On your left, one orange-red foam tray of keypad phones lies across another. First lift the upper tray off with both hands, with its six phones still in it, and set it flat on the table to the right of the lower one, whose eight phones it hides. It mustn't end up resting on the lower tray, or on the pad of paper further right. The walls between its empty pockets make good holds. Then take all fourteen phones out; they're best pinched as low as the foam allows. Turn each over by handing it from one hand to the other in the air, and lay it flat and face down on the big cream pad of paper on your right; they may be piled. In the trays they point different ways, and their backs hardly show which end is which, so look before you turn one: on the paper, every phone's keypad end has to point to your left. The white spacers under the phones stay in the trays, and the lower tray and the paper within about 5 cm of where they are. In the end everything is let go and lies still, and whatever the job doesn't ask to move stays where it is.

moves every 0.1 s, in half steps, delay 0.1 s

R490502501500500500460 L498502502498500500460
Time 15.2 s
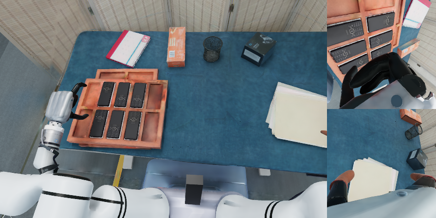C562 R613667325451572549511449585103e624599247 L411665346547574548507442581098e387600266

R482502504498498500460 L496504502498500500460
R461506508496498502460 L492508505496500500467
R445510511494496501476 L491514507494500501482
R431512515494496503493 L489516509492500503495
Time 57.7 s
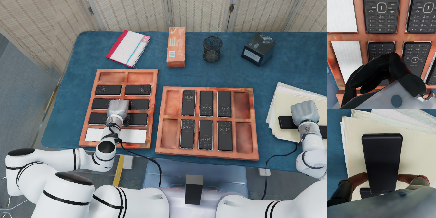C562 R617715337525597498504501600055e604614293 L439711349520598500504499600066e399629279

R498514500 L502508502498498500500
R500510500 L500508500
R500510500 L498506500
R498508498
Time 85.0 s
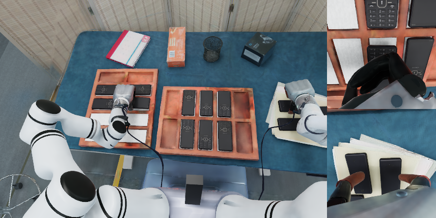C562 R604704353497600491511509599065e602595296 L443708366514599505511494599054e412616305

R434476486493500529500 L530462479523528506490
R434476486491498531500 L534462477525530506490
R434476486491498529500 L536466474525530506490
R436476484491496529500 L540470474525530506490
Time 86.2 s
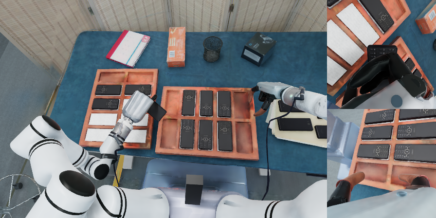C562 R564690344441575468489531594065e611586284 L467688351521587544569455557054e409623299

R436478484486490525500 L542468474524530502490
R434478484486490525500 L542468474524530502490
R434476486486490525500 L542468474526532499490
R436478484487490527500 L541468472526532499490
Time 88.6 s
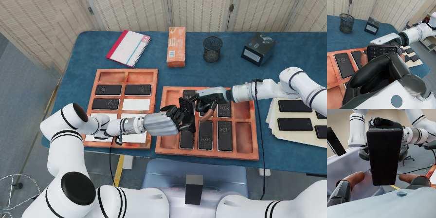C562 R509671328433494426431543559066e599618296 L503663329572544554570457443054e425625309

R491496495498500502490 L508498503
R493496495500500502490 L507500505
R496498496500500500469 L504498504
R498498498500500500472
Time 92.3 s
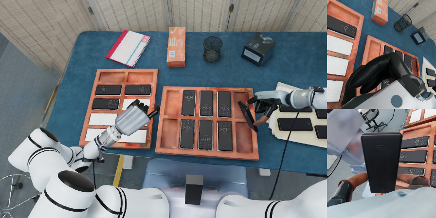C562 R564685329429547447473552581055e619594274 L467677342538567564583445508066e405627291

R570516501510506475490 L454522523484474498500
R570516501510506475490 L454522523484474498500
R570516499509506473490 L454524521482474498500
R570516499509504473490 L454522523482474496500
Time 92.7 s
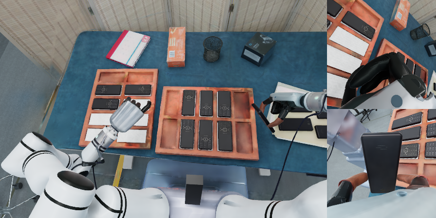C562 R578688329437562453486550586055e619588270 L458682346527574561579446530066e402626288

R570516499509502473490 L454522523482474496500
R568516501510502475490 L454522523482474496500e484492481
R568516499510502475490 L454522521482476496500e486492483
R568516499511502473490 L454522521483476496500
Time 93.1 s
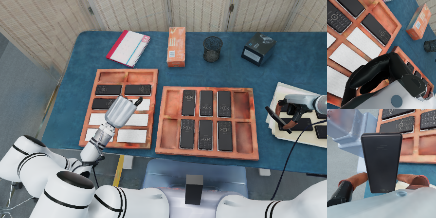C562 R592692329449576459496546589055e618582270 L449686351520581555570449550066e400624286

R568514501511500473490 L454522523483474496500
R568514501511500473490 L454524523482474496500
R570514501511500473490 L454524523480476496500
R568516499512498475490 L454522521479476494500
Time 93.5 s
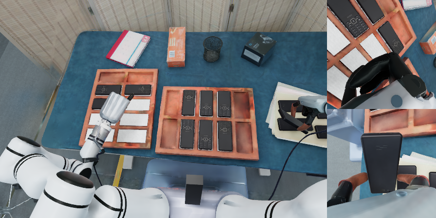C562 R607695329465587465505539592055e616579272 L439691355513587547557455568066e398622285

R568514501512498475490 L456520522481476494500
R568516499512498475490e496508518 L456522522481476494500
R566516500512498477490 L458522522481478494500
R566516500512496475490 L456520522481478494500
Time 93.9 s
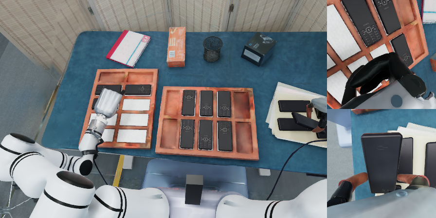C562 R621698328482594472509530595055e615581275 L430696360510593536542463583066e397618287

R568516501512496475490 L456520522479478492500
R568516499512496477490 L458522522479478492500
R570516499514496477490 L458522522479480492500
R568520499514496477490 L460524522477482490500
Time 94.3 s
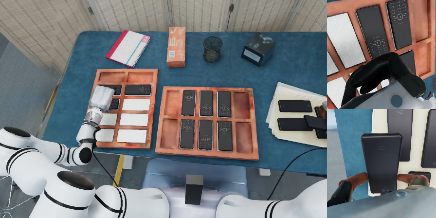C562 R635701329501598480510520598055e617587275 L421701364511597523527474593066e397614289

R566522500514494479490 L458524522477482492500
R538514498509496487490 L475514512487490495500
R534516499509496487490 L483516510487492495500
R536520502513494485490 L479522510481490494500
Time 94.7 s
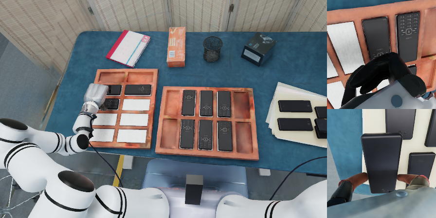C562 R645705329513598488508511599055e619596272 L415705367514598512517486597066e398610292

R532520499509496487490 L481516512485490495500
R520522498507498489490 L487514509487492495500
R514522503509496489490 L492518505485494495500
R508522501509496491490 L494516505488496497500
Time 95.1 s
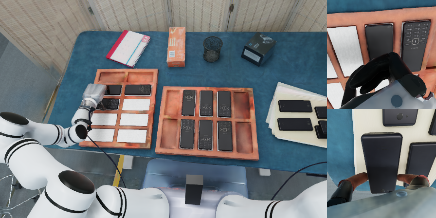C562 R650710328522597494506505600055e620604270 L411709369517599502510496599066e400608295

R506514501505498491490 L496510502492498497500
R504510502504498496490 L498510500
R502512502 L498510500498498498500
R502512500502498498490 L502512500
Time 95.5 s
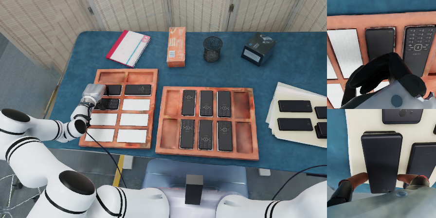C562 R651713328525597497505502600055e619610269 L410711369519598499509499600066e400607296

R500512500 L504512500498500498500
R500508502 L502508500
R500506502 L502506500
L502504500
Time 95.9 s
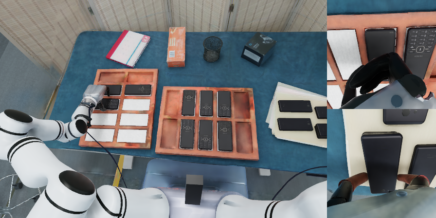C562 R651715328526597497505501600055e619613269 L410713369519598498508500600066e401609296

hold
hold
hold
R502500500502500498525 L502512500
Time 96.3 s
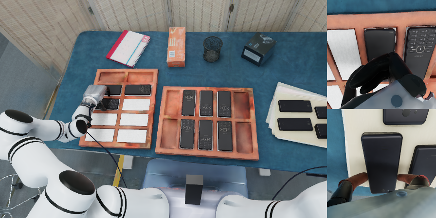C562 R650715328526597498504501600055e619613269 L411713369519598498509500600066e401610297

R500500500502500498525 L502522500498498500500
R500500500500500500515 L502518498498498500494
R500500500500500500505 L500508498500498500494
R500490500 L500502500500500500467
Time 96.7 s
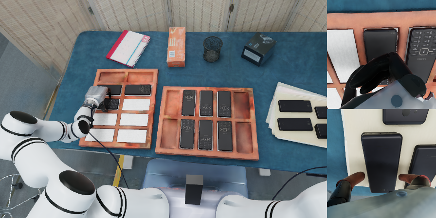C562 R651715328526597498505501600065e619613269 L411716369520598498507501600066e402612297

R500480500 L500502500500500500469
R484466506501502506500 L498500500500500502484
R467456509499502512500 L498500500500500500484
R447460513500502520500 L500492500500500500484
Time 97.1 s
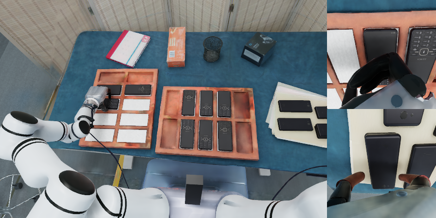C562 R647709329522597497505502600065e620607269 L411716369520598498507501600054e402611297

R439470514500504524500 L500482500
R433480513499504526500 L510462499499498494490
R431482515499504528500 L522446500499498490490
R431484515498504524500 L542450500499498486490
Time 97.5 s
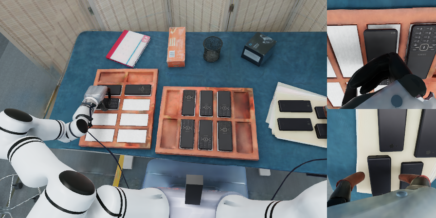C562 R634704331503600497508503600065e620598271 L413710368523597497507502600054e401606297

R431484515500502520500 L556462499496498484490
R429484515500502520500 L562468496496498484490
R431484515500502518500 L562470496496498482490
R429484515500502518500 L564474496496498482490
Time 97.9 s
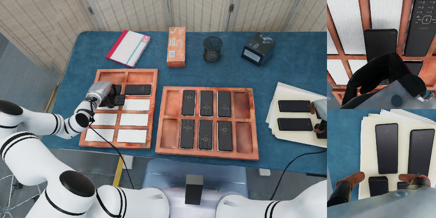C562 R620701334489599496510505599065e619594273 L426703367535594494506504600054e401599299

R429486513500502520500 L566476494496498482490
R429486515500502520500 L568476493496498482490
R429484515500502518500 L566476496496498482490
R429484515500502518500 L566476496496498482490
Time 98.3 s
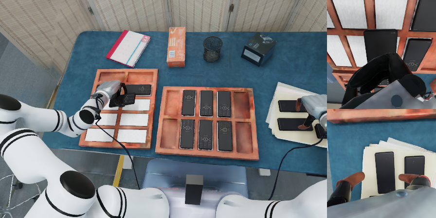C562 R606699337475597496511507599065e618591275 L439699365547588492505507600054e402596300

R431484515498504522500 L566476496496498478490
R431484515499504528500 L566476496495498474490
R431484513499504528500 L564476494493498475490
R431486513499502526500 L565478492493496475490
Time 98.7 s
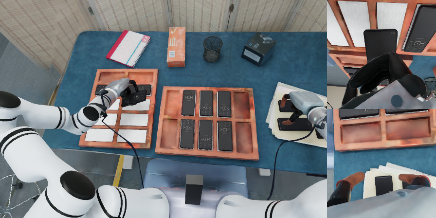C562 R592695339457590497513510599065e617590277 L453695364561578489505510599054e403595301

R429486513499502528500 L565478492493496475490
R429486513501504528500 L569478491493498473490
R429488511499504528500 L567478491493498473490
R429488511499504528500 L567480489493498475490
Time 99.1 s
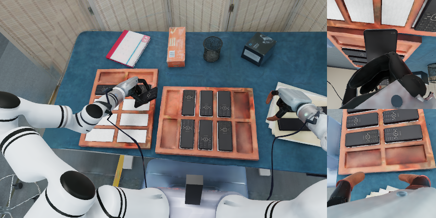C562 R577693342440580498514513598065e617592277 L467690362575565488504514599054e403597301

R431486513499504528500 L567480489493498475490
R429486513499504528500 L569480489493498473490
R431486511499502528500 L567478491493498473490
R429486511499502528500 L567478491493498473490
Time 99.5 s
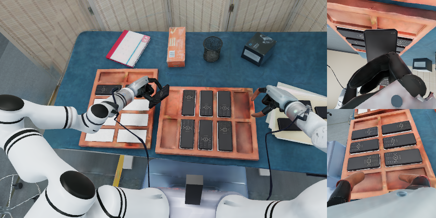C562 R563689345424565499513517598065e616596278 L480686360587548487505518598054e404601301

R431488513501504528500 L567478491493496473490
R431488513501504528500 L567480489493496475490
R431488513499504528500e491534513 L567480489493498475490
R431486515499504528500e489534515 L567478491493498473490
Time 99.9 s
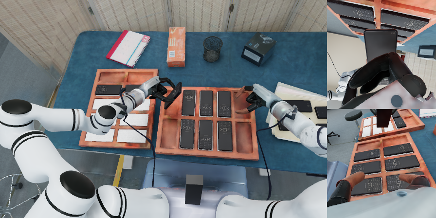C562 R549687347412548502513520597065e616603280 L495681358594530487506521597054e405608301

R431486513501504528500 L567478491493498473490
R431486515501504528500 L567478491495496472490
R437488512499504526500 L562480492495496474490
R447490509500504524500 L550484493494498478490e516538496
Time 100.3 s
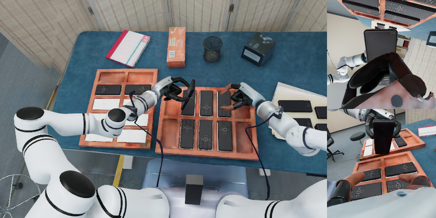C562 R535684350405530504512523597065e613611282 L508677356599511488509524597054e408617301

R462494506500502516500 L534490497496498484490
R470498505499502514500 L530492497497498486490
R475496507499502514500 L528494497497498486490
R474496503499502512500 L524492496497500488490
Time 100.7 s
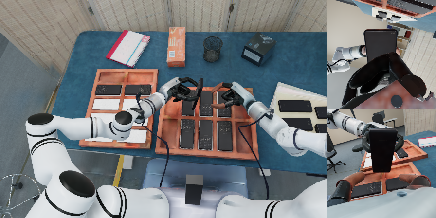C562 R528683351402518506510525596065e611618282 L515676356599500490510526596054e410624300

R484498504501502508500 L516494496497500490490
R486498503 L514496499
R488498503500500502500 L514498499
R484498504500500504500 L516498498500500498490
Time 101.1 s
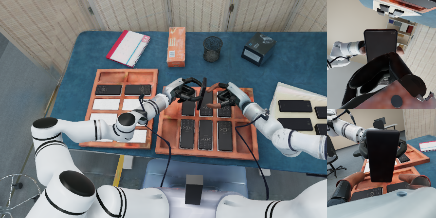C562 R525682352401514506510525596065e610621282 L518675355599495490511527596054e412627299

R486498503 L514498499
R488498501 L512500499
R490498503 L510500499
R494498501500500500490 L506500499
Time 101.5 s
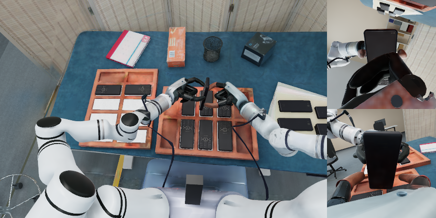C562 R522682352401513507510525596065e609622283 L520675355599495490511527596054e413628300

R496498500500500500490
hold
hold
hold
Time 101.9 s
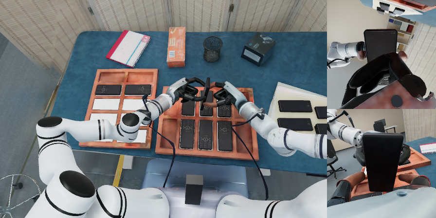C562 R522682352401513507510525596064e609622283 L520675355599495490511527596054e414628300

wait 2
R500500500500500500473
R500500500500500500473
R500500500500500500484
R500500500500500500484
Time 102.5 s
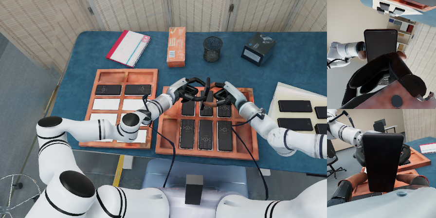C562 R522682352401513507510525596054e609622283 L520675355599495490511527596054e414628300

R500500500500500500484
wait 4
L500500500500500498524
L500500500500500498524
L500500498500500500512
L500500500500498500505
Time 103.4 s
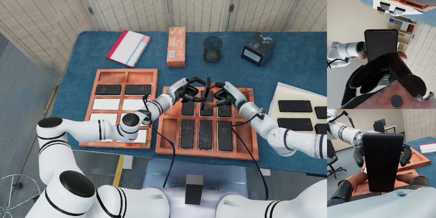C562 R522682352401513507510525596054e609622283 L520675355599494490511527596065e414628300

hold
hold
hold
R510502497 L492498501
R520504496 L484498502
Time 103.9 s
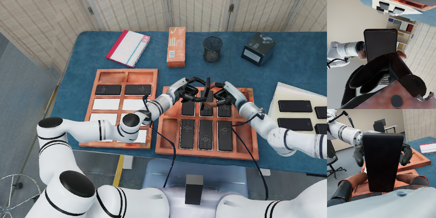C562 R522682352401513506509525596054e609621282 L520675355599494490511527596066e413628299

R542508496499500492490 L465500509505500506500
R560512494501498486490 L451502515509502511500
R569514491502498480490 L444510520512500515500
R571518489500498478490 L444518522514500517500
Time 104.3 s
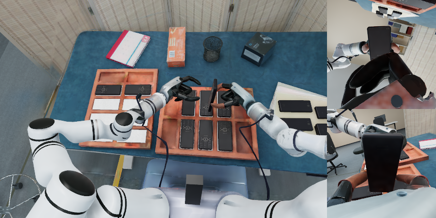C562 R532684350402521505510524597054e613617279 L512675357599501489510523597066e409625298

R567516489500498478490 L448520523514500517500
R565516490501496472490 L448520523514500523500
R565516488501494468490 L450520523517500527500
R567514491501496466490 L448522525517500528500
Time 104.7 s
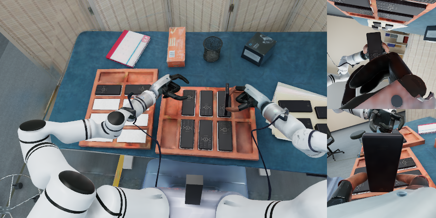C562 R546688348408540502512521597054e616608278 L501680362598518490508513599066e406622296

R567514491503496466490 L452524525517500528500
R567514491503496466490 L450522527517498530500
R567514491501496466490 L450522527515496531500
R567514491501496466490 L450522527513496529500
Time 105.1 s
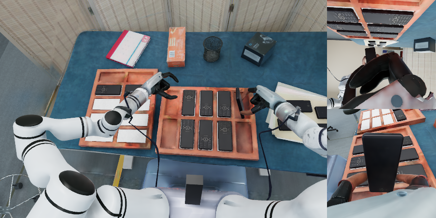C562 R560691346422562500513517598054e616599279 L491685367591540494505503600066e406618298

R565514492501496466490 L452522525513496529500
R565514490501496468490 L450522525511496531500
R565514490503494468490 L450522525511496531500
R567516489503496466490 L450522527509496531500
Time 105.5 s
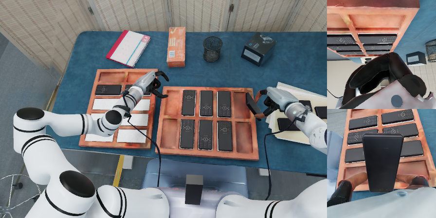C562 R574695343440580497512513598054e615594281 L481690371580560499504496600066e408614302

R567514491501496466490 L450522527507496531500
R565514492501496466490 L450520527507496531500
R568514493503496466490 L450522525505496534500
R565514492503496468490 L452522525503496534500
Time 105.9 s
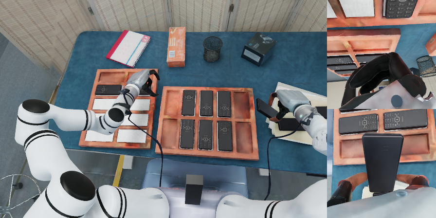C562 R588698341462593496511509599054e614593283 L470695376563577504503492600066e411612306

R565516490501496468490 L452520527503496532500
R567516489503496466490 L452522527501496532500
R567516491503496466490 L452524523499496532500
R565520490501496466490 L456524522499498530500
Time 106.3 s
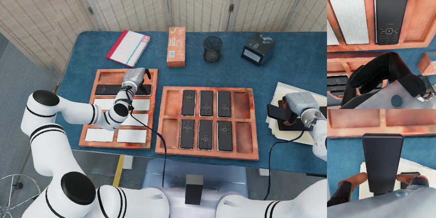C562 R601701339487599496509505599054e613595284 L460700382543590506503492600066e417610311

R565520490501496466490 L456526522497498530500
R538512494502498482490 L475516512498498518500
R530516497502498482490 L483516510498500516500
R536522497502496476490e487540513 L477524512496502522500
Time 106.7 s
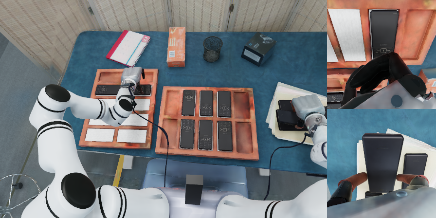C562 R611704338506600497507503600054e612601286 L453704385526596504504495600066e423610314

R529522493502498480490 L481520510496500518500
R520522498502498482490 L488518505496500517500
R514522501502498484490 L490518505496500517500
R510522497501498486490 L494518505495500513500
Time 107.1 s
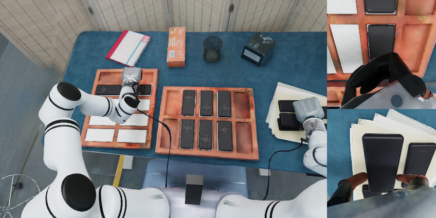C562 R615709337519598498505501600054e610608287 L449708387513599501505498600066e428611316

R510514499501500488490 L496514502497500508500
R506512499501500494490 L498510500
R504512502502500496490 L500512500500500504500
R502514500 L500512500
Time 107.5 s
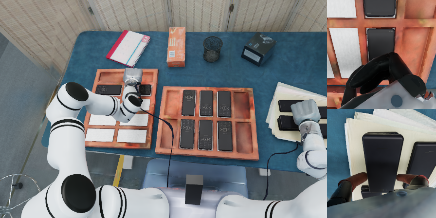C562 R616712337525597498504501600054e608613288 L449711387508600500505500600066e431613316

R502512500 L502510500498502502500
R504508500 L498508502
R504508500 L500506500
R502506500 L502506498
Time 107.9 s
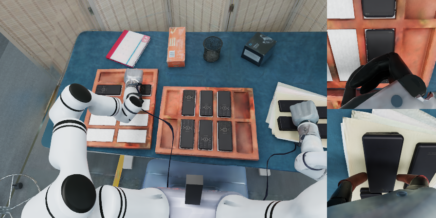C562 R616714337526597498505500600054e608615288 L449713387507600499506501600066e432614316

hold
hold
hold
hold
R500500500500500498526 L500510500
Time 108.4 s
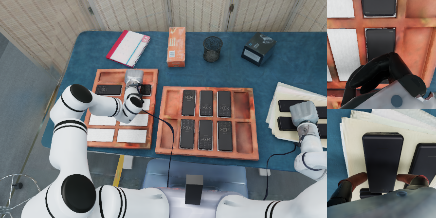C562 R616715337526597498505500600054e608616288 L449713387507600499506501600066e432615316

R500500500500500498526 L502520498
R500500500500500500512 L502520496500500500494
R500498502500500500505 L500512496500500500494
R500490500 L498502500500498500467
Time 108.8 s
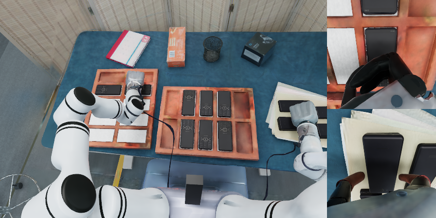C562 R616715337526597498505501600065e608615288 L449716387507600499506500600066e433617316

R500480500 L498502500500498500469
R486466503499502506500 L500502500500500500485
R471454507499502514500 L500500498500500500485
R451458511500502524500 L500490498500500500485
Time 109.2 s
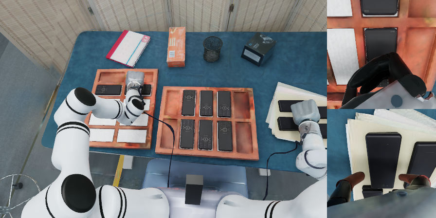C562 R614709337521598497506501600065e609609288 L449716387507600499506500600054e433617316

R443466510499504530500 L500482500
R437474510499504534500 L508462497499498494490
R435476512499504534500 L518444496499498488490
R433480511497504528500 L535444491496498482490
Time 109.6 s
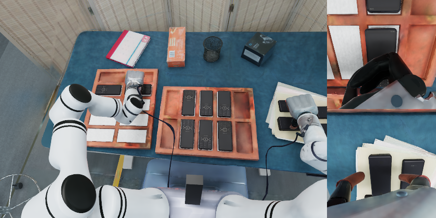C562 R601703339498600497509503600065e610601288 L451710385512599497506502600054e431612316

R431478513498504524500 L547452483496498478490
R433480513500502524500 L552458479496498478490
R435482510499502528500 L550464479495496474490
R435482510497504532500 L552466481495496468490
